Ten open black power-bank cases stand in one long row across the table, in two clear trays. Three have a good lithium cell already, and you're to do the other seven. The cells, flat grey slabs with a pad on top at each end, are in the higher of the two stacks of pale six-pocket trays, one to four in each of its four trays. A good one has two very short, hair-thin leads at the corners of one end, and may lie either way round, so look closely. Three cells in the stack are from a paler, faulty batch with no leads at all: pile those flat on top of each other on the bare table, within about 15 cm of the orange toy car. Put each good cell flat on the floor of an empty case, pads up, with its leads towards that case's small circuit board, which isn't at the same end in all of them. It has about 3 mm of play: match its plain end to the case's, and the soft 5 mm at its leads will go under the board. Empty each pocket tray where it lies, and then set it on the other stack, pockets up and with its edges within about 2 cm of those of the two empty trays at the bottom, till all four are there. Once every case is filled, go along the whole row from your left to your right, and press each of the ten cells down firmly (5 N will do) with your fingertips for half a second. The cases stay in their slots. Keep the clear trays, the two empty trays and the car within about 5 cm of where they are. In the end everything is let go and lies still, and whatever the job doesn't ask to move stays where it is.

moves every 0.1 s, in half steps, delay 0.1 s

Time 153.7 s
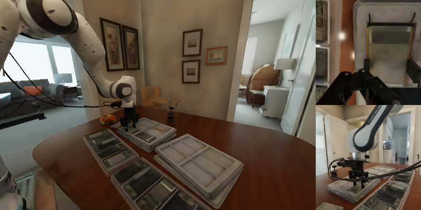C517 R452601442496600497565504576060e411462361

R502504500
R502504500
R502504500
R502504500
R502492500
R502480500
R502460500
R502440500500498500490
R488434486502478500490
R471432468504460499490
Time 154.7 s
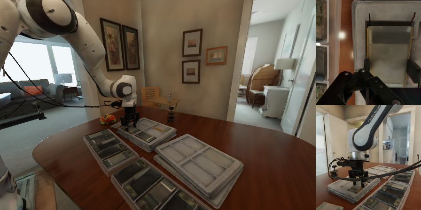C517 R453600442496600497564505577060e410462361

R451440445506434499490
R435450423506416499490
R430460414508402499490
R431464410510396498490
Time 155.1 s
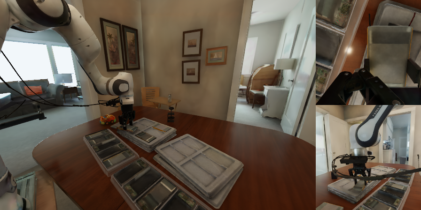C517 R448596438496600497536504593060e408457356

R437468409512392498490
R439468410514392498490
R439472408512390500490
R437476407512390500490
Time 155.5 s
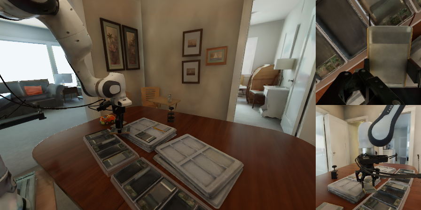C517 R438596428495600499482501598060e405451348

R437484407512404500490
R435490409510420500490
R445502420510450498490
R455510430508472497490
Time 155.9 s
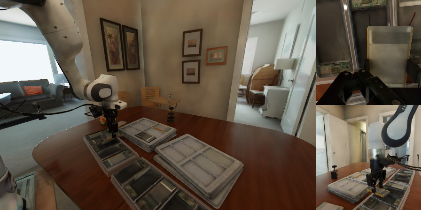C517 R428598415493600499436496577060e403448342

R472510452508488497490
R485506468506494497490
R495494483506498497490
R501488492506498497490
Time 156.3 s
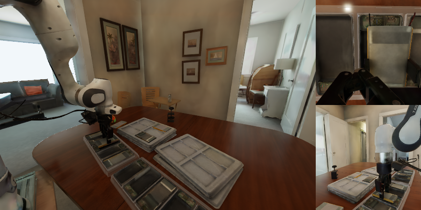C517 R424602410493600499432496574060e402447341

R501486496506498497490
R501486496506500497490
R501486494506500497490
R501486494506500497490
R501486492
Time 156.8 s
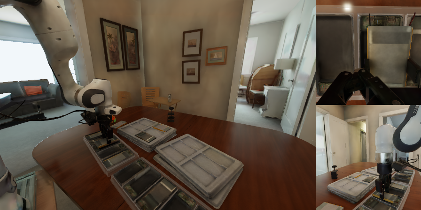C517 R424602410493600500432495573060e402447341

R501486492
R501486494
R499488496
R500494498
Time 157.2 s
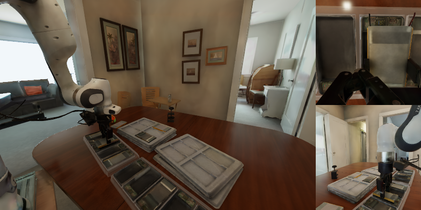C517 R424601409494600502432495573060e402446340

hold
hold
R500504502
R500504502
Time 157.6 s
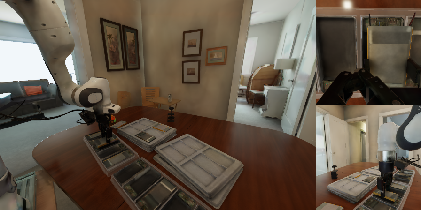C517 R424600409495600502432495573060e401446339

R500504502
R500504502
R500504502
R500504502
R500504502
R500504502
R500504502
R501502504
R501502504
R501500504
R501500504
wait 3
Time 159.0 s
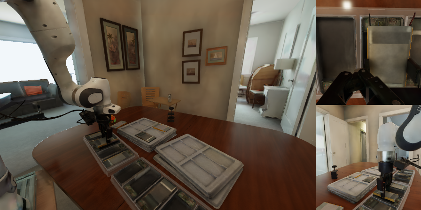C517 R424600409494600502432495573060e401446339

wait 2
R500508498
R500514498
R500520500
R502522502
R503518504
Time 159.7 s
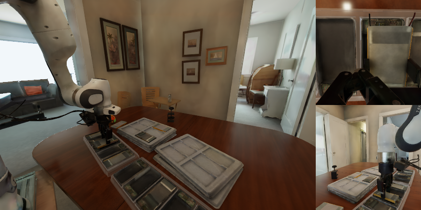C517 R424602409493600501432495573060e402446340

R505512503
R505506503
R505502503
R507502503
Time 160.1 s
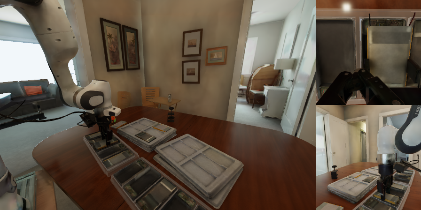C517 R424603409493600501433494574060e403447341

R511500502
R514500500
R516500497
R518498497
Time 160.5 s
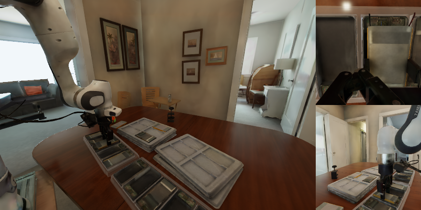C517 R425603409493600502433494574060e403447341

R514498498
R510500498
R506500499
R504500499
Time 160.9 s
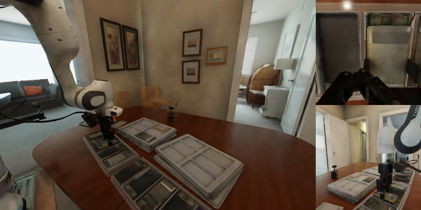C517 R426603409494600502433495574060e403447341

R504500499
R504500497
R504500497
R504500497
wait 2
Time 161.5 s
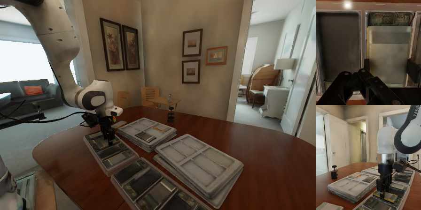C517 R427603409494600502432495573060e404447341

hold
hold
hold
R498500500500500500514
R498500500500500500511
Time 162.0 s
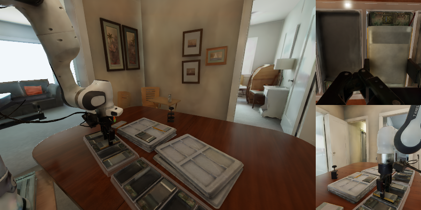C517 R427603409494600502432495573060e404447341

R498500500500500500511
hold
hold
hold
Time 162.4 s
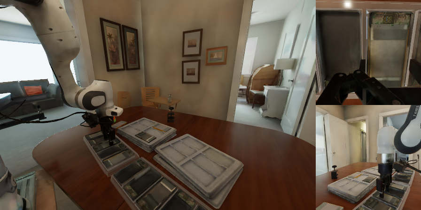C517 R427603409494600502432495573071e404447341

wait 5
R502490498500494500517
R506480499500486500517
R531464503500462500515
R558450507500440500506
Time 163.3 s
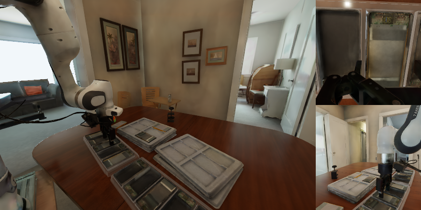C517 R427603409494600502429494570085e404447341

R587448513500416498500
R602454516500400498500
R604468518498390498500
R600482521498384500500
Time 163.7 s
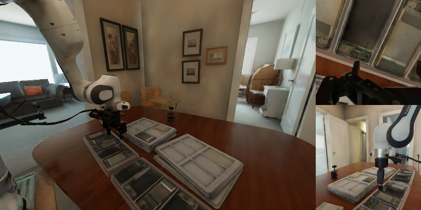C517 R439597411495600501407496536088e406447338

R597494525498382500500
R595502527498382502500
R600508531498382502500
R605510534498382502500
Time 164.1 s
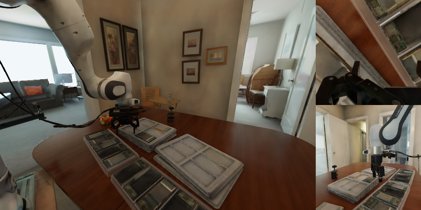C517 R454594412498600498403498477088e412449338

R607514536499394504500
R605520536499404504500
R592530534499436504500
R578540532499462504500
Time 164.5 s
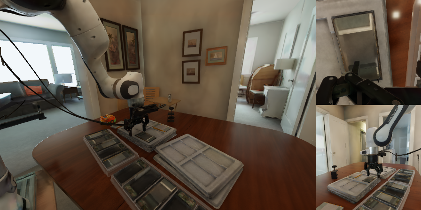C517 R470595415500600497427498432088e422454339

R551542526499480504500
R530540522499488504500
R515528516496492503500
R508514511498494502500
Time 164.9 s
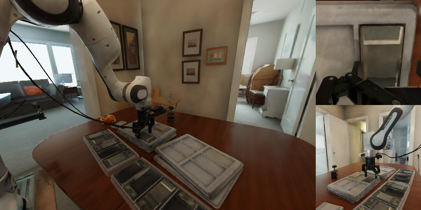C517 R478601417499600497434497425088e429460342

R506504509
R505500507
R503498506
R503500504
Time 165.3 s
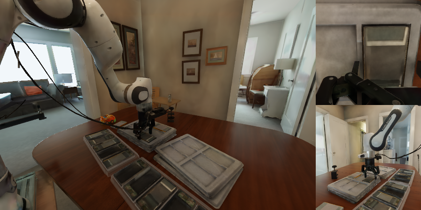C517 R478602418499600497434497425088e430461342

hold
R501502504
R499502504
R499502504
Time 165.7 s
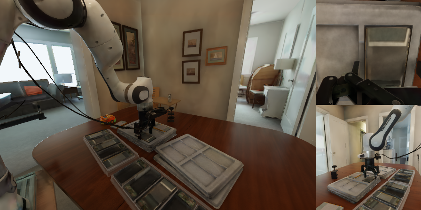C517 R479602418499600497436497423088e431462343

hold
hold
hold
hold
